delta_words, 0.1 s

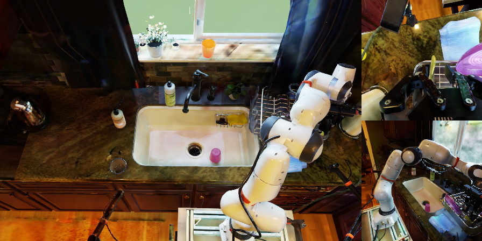R 726 1220 692, 2 93 -37, -98 9 17, 44. Camera 1423, 0 86 52, 100 0 0

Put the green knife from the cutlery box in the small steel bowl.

R left 1 down 23 near 16 tipaway 1 ccw 1 tipright 1 close 1
